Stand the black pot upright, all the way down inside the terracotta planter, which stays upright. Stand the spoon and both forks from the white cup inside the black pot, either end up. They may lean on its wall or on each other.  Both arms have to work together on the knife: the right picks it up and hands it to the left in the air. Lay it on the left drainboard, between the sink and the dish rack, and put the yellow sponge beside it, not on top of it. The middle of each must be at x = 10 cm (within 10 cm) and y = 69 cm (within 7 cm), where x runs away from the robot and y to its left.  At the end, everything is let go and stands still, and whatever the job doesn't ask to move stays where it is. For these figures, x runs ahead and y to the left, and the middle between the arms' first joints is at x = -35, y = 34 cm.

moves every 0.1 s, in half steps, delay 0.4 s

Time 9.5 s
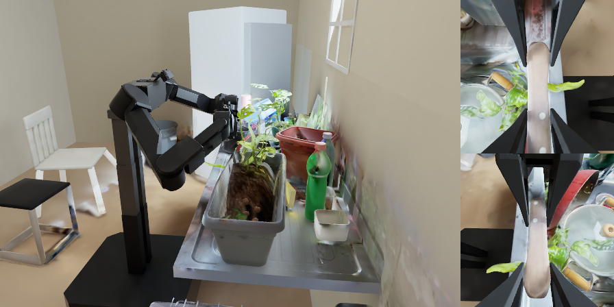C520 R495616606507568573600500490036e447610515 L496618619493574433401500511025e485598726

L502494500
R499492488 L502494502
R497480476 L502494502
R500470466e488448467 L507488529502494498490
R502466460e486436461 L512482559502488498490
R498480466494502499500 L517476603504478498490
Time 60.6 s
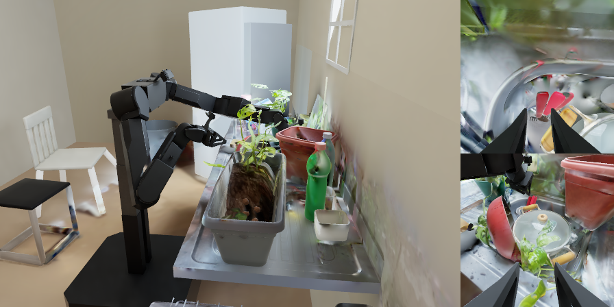C520 R492618605585536539542501409039e422643530 L577642659548588498497499400026e495593706

L496508496
hold
hold
hold
L510514499
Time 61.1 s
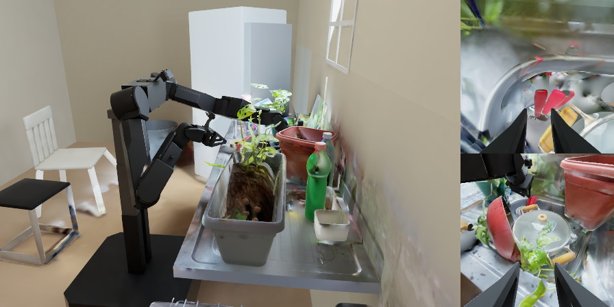C520 R492618605585536539542501409039e422643530 L576644658547588497497498400026e495594705

L520528500
L520538502
L517540504
L509534513
L502532520
L494538523
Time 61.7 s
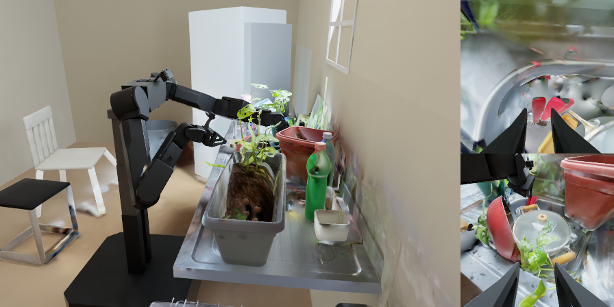C520 R492618605585536539542501409039e422643530 L579647657547588496495498400026e495595703

L491544525
L490534519
L494522517
L495512515
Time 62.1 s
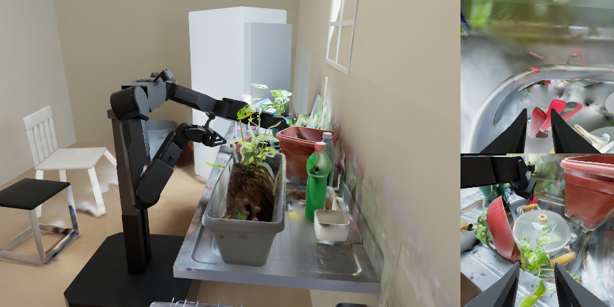C520 R492618605585536539542501409039e422643530 L581651657548587495495497400026e495596701

L495512515
L497512512
L497512510
L497512510
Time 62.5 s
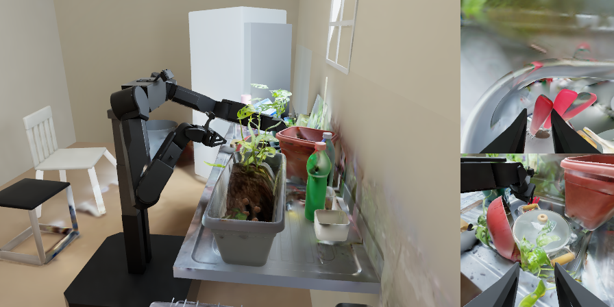C520 R492618605585536539542501409039e422643530 L581654657548588495496497400026e495598701

L497510510
L499506508
L502492504
L504488502
L504488502
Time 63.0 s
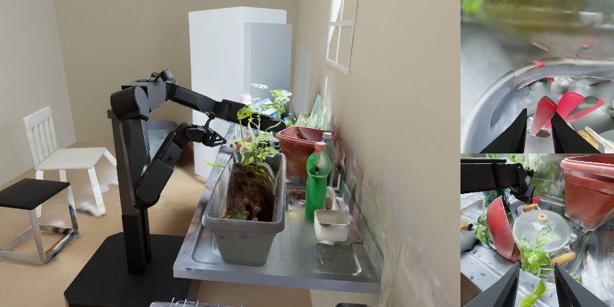C520 R492618605585536539542501409039e422643530 L580656658547588496496497400026e495598701

L504490502
L504490502
L504492500
L504494500
L502494500
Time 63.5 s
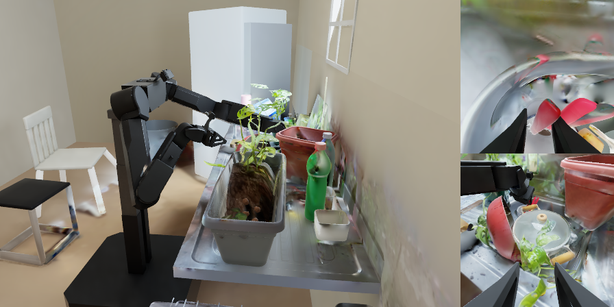C520 R492618605585536539542501409039e422643530 L580657659546589496497498400026e495599701

L502494500
L502494500
L502494498
L502494498
L502494498
L502496498
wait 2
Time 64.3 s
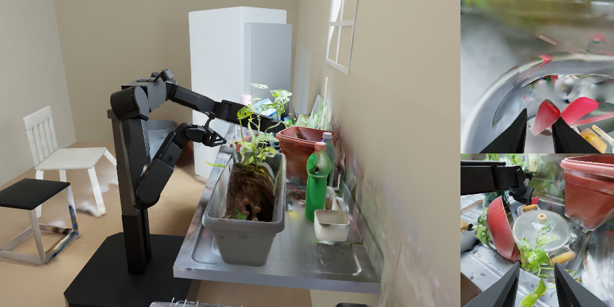C520 R492618605585536539542501409039e422643530 L580657659546589497497498400026e494599701

hold
L504504498
L508508495
L506508495
L502508500
L499504488
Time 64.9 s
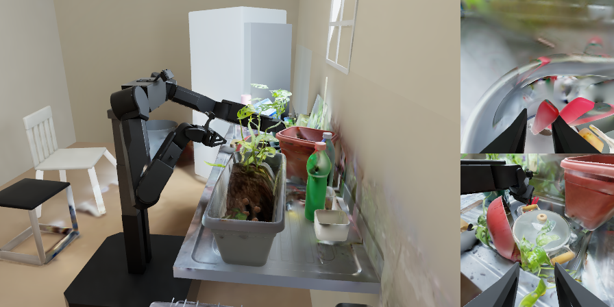C520 R492618605585536539542501409039e422643530 L580656659547588496496498400026e495599701

L499504488
L499504488
L499504488
L499502490
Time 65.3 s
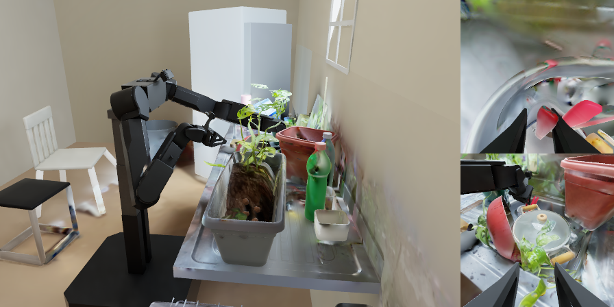C520 R492618605585536539542501409039e422643530 L581657661547588497497498400026e495598701

L499502492
hold
hold
hold
L500502496500500502474
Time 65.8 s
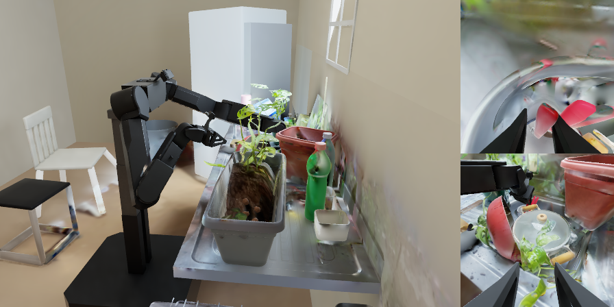C520 R492618605585536539542501409039e422643530 L581657659546588497497498400026e495598700

L499500490500500502474
L499500492500500500486
L499500494500502500487
L500500498500502500487
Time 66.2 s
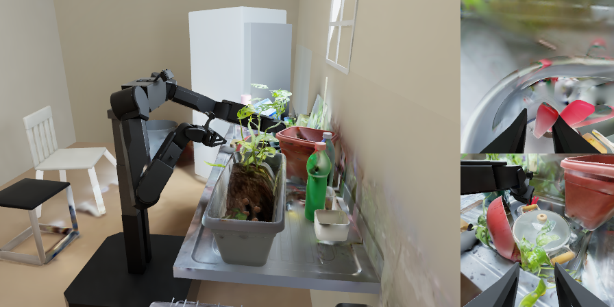C520 R492618605585536539542501409039e422643530 L581657659546589497497498400021e495598700

hold
L504482502500500498490
L510462503500500496490
L517444504499500492490
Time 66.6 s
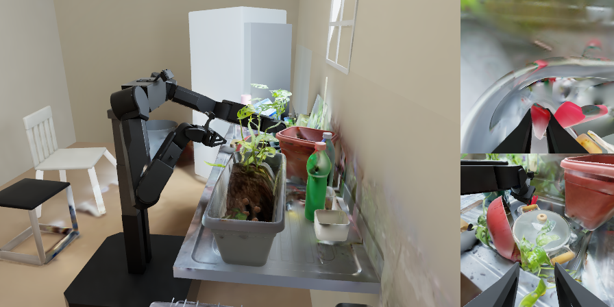C520 R492618605585536539542501409039e422643530 L581657658546589496496498400015e495598699

L521432504499500490490
L516446502501502492490
L513458513501500494490
L508478515
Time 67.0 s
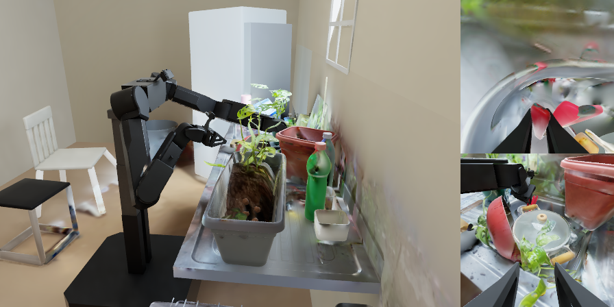C520 R492618605585536539542501409039e422643530 L582654658547588496497498400015e495597699

L504488516
L503494514
L501494514
L501494514
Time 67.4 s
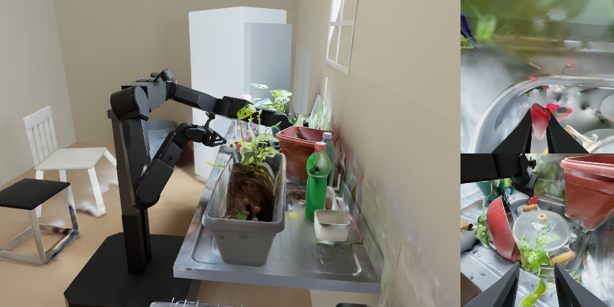C520 R492618605585536539542501409039e422643530 L584646656550587495496497400015e496593699

L503494514
L503496512
L503496508
L502496504
L500496502
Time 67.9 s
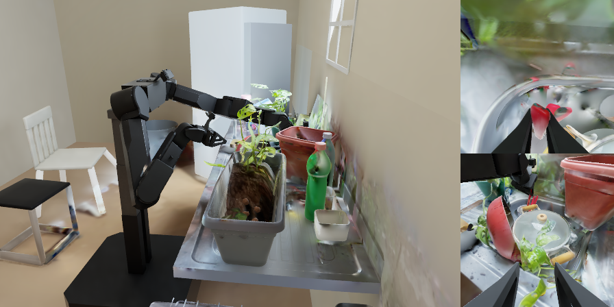C520 R492618605585536539542501409039e422643530 L584645657550586495496497400015e496593699

hold
hold
hold
hold
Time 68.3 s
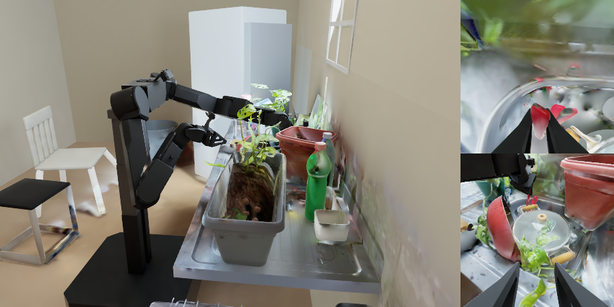C520 R492618605585536539542501409039e422643530 L584645658550586496496498400015e496593700

L504472502499500494490
L510446503499500488490
L519408504498500480490
L523386504500500478490
L523376494498504478490
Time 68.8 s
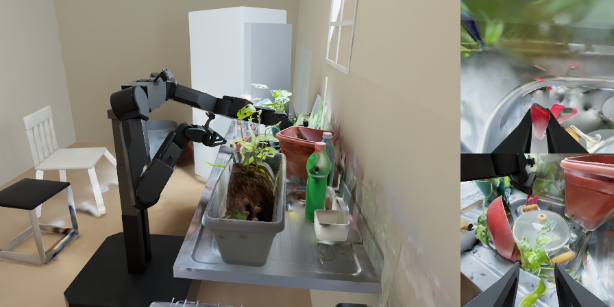C520 R492618605585536539542501409039e422643530 L585644658551586496496498400015e496592701

L525372487498504480490
L511380469497510486490
L499384448495516492490
L491390429495520494490
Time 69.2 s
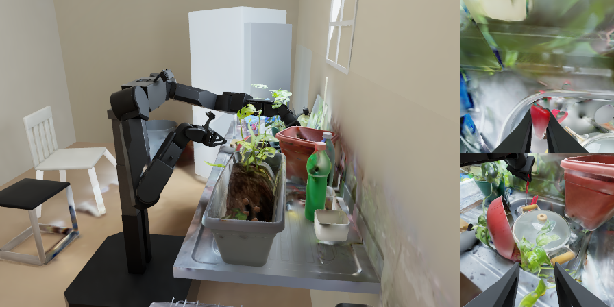C520 R492618605585536539542501409039e422643530 L588627660561579496497498400015e497587704

L488392421495520492490e507462473
L482394405493522495490e508464463
L479398396493526495490
L481396395493524493490
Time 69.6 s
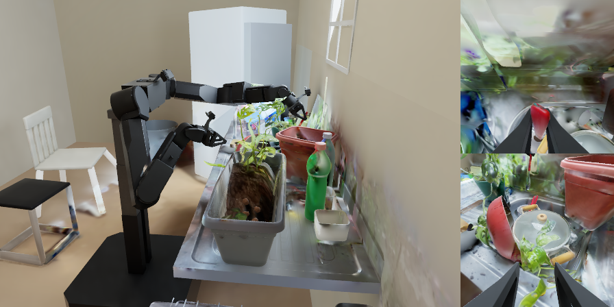C520 R492618605585536539542501409039e422643530 L591603655567574491490497401015e498576704

L484398405491522493490
L485418399491520493490
L485432393491520493490
L481454375491520495490
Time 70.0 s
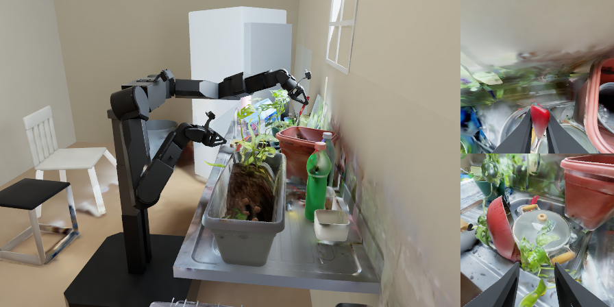C520 R492618605585536539542501409039e422643530 L588582641569570479476496403015e499568700

L480466367493518493490
L479494359493518493490
L479516359493518493490
L485556375496514496490
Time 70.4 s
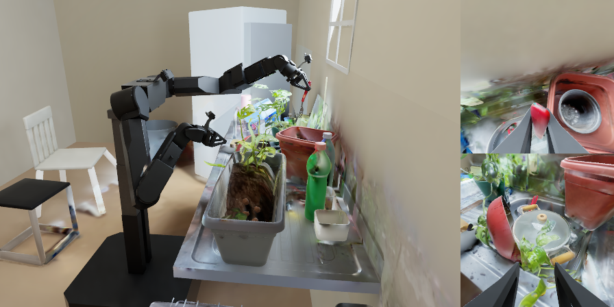C520 R492618605585536539542501409039e422643530 L585564623570563467462494408015e499559690

L491590390498512500490
L500634426503508506490
L508668457507502509490
L514672480507500507490
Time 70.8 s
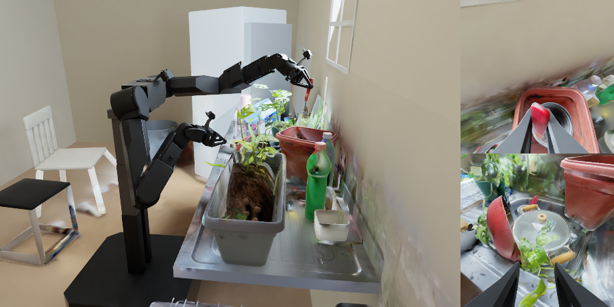C520 R492618605585536539542501409039e422643530 L581559598571554455450494413015e499557675

L513664487507500507490
L504644483507500507490
L500630478505502506490
L496608480505502506490
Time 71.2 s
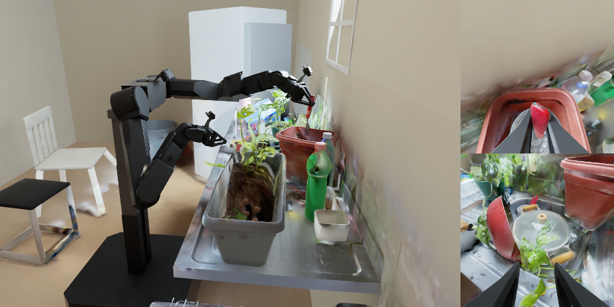C520 R492618605585536539542501409039e422643530 L581577585570553451446495416015e499565666

L497598488505500508490
L495580492
L491570491
L489554491
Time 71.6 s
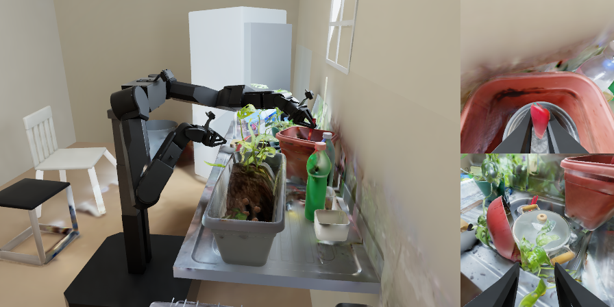C520 R492618605585536539542501409039e422643530 L584598583569554452445496416015e498575663

L491540489
L491528487
L491526489
L489524487
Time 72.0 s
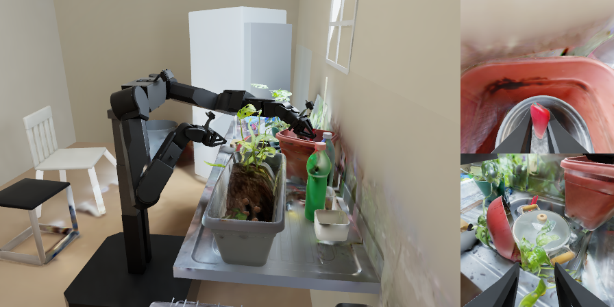C520 R492618605585536539542501409039e422643530 L585607584569555453446496416015e498579662

L489524487
L491524489
L493518495
L500510502
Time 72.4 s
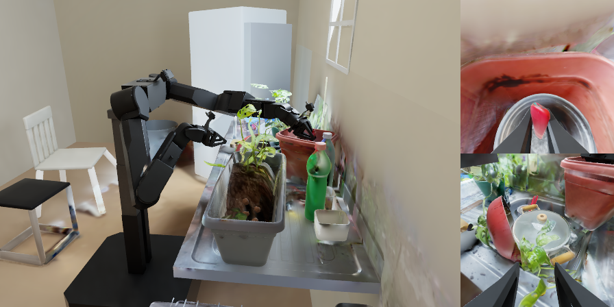C520 R492618605585536539542501409039e422643530 L585609584569555453446496416015e498580661

hold
L502500504
hold
hold
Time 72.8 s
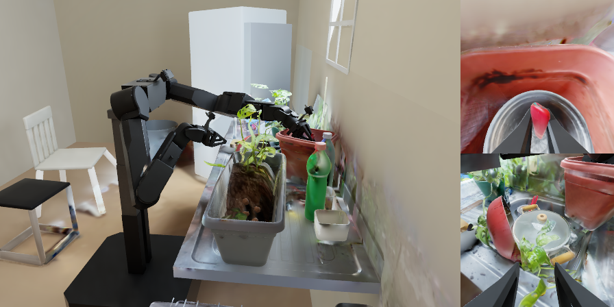C520 R492618605585536539542501409039e422643530 L583612582568557453445496416015e497581660

L500498500500500498514
L500498500500500498514
L500500500500500500512
hold
hold
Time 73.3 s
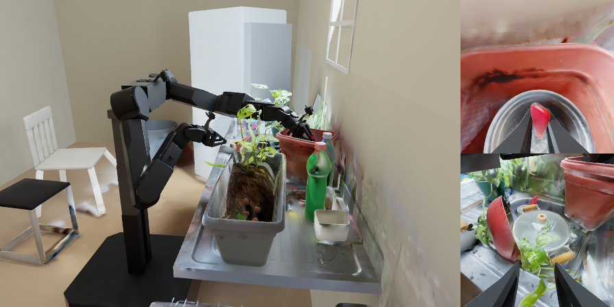C520 R492618605585536539542501409039e422643530 L583612582568557453445496416015e497581660

hold
hold
L493476509
L487450513
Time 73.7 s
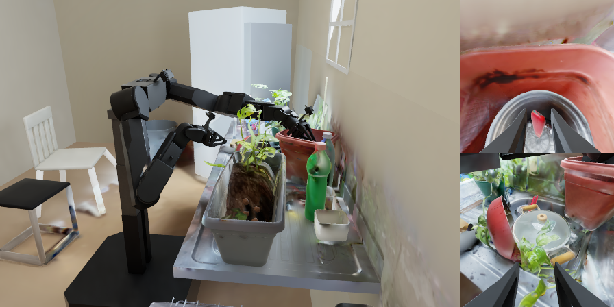C520 R492618605585536539542501409039e422643530 L584612582568556453446496416027e497581661

L479416528500502498500
L479402552500498500500
L483404586502496502500
L483420606505494506500
L482450620507492509500
L483464624507490511500
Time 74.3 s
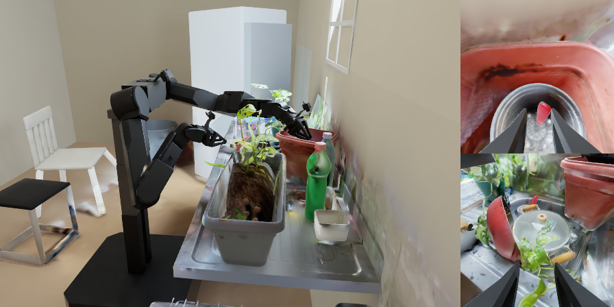C520 R492618605585536539542501409039e422643530 L579607586566561456447496415027e498581667

L482482618507488511500
L484494614507486513500
L485528606508484515500
L488554600508482517500
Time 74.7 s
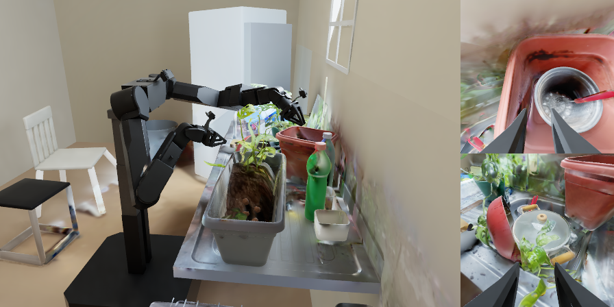C520 R492618605585536539542501409039e422643530 L577599608563569465453497412027e500578685

L489586588506482519500
L490610579506480519500e486554536
L492614573504480520500
L495608569504480518500
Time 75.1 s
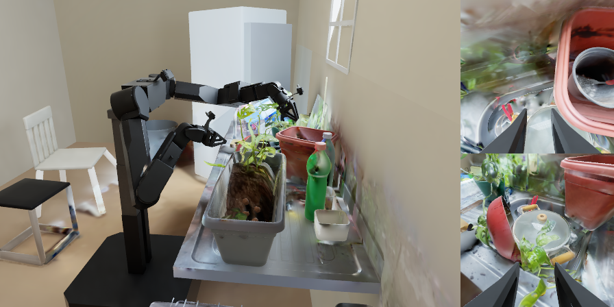C520 R492618605585536539542501409039e422643530 L575601631560577476465498406027e498579700

L504588562501482514500
L512582557503482512500
L518576538503488510500
L524572520501492506500
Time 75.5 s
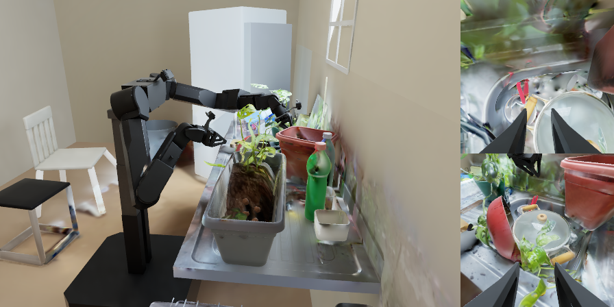C520 R492618605585536539542501409039e422643530 L572621645551585487477499403027e496587707

L523558506498494504500
L515546488499498506500
L507524487
L504508496
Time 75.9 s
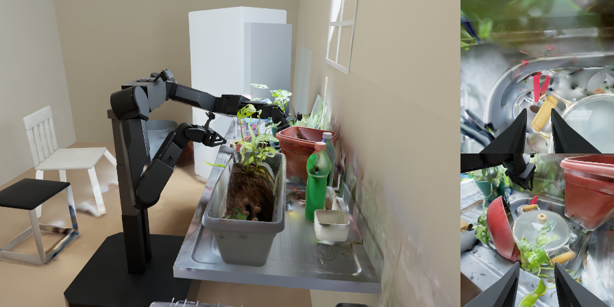C520 R492618605585536539542501409039e422643530 L575636654548587493486500401027e495593707

hold
hold
hold
hold
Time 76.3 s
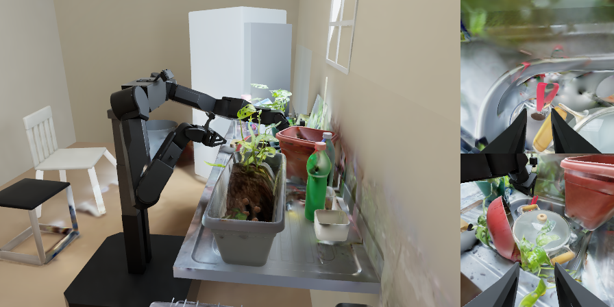C520 R492618605585536539542501409039e422643530 L578643654546588494487500401027e495595703

L500498496
L499496494
L499496494
L499498494
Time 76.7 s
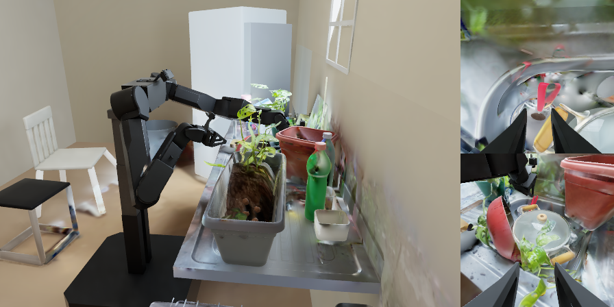C520 R492618605585536539542501409039e422643530 L578643654546589494488500401027e495595703

L500498496
hold
hold
hold
L514512497
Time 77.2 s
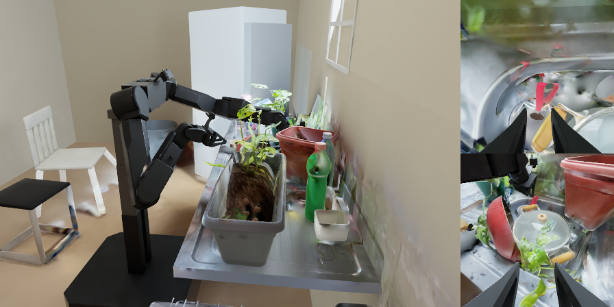C520 R492618605585536539542501409039e422643530 L578644654546589494487500401027e495595703

L528528495498498498500
L528540499
L523542506
L514536523
L508532533
L503532532
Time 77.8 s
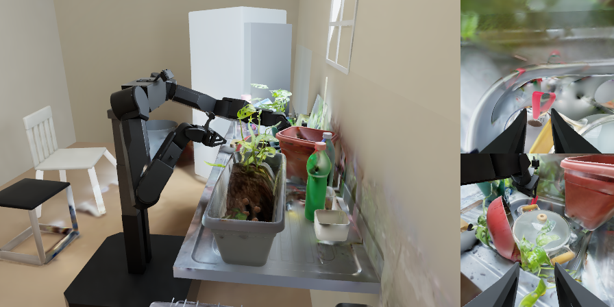C520 R492618605585536539542501409039e422643530 L581646652547588492486498401027e496595700

L501538528
L496534523
L496524521
L497512512
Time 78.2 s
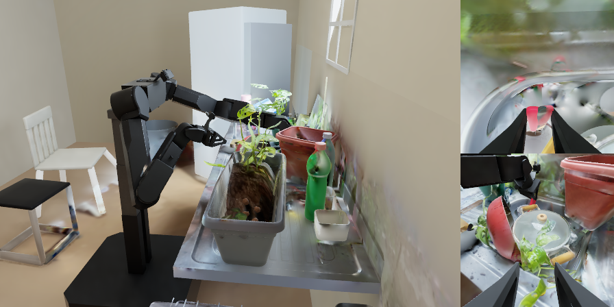C520 R492618605585536539542501409039e422643530 L584650653548588492487498401027e496596696

L499510512
L497510512
L497510512
L497510508
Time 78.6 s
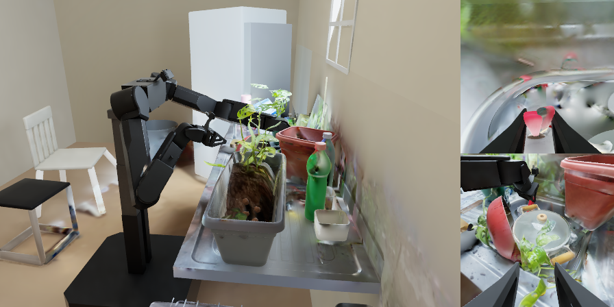C520 R492618605585536539542501409039e422643530 L584653655547588493488498401027e496597696

L498508504
L500504504
L500500504
hold
hold
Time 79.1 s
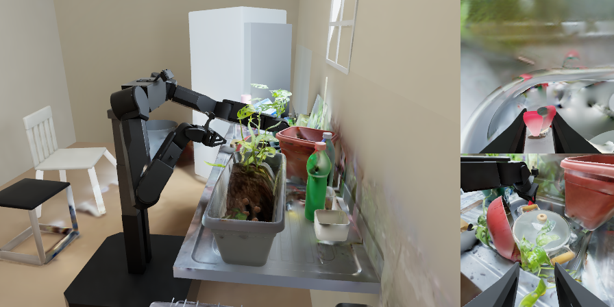C520 R492618605585536539542501409039e422643530 L584654655546588493488498401027e496597696

L494488499
L488476501
L493478513
L501486528
L504496536
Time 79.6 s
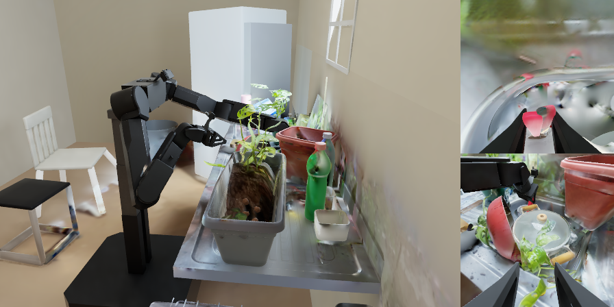C520 R492618605585536539542501409039e422643530 L584655655546588493488499401027e496597697

L504498536
L500498522
L499498510
hold
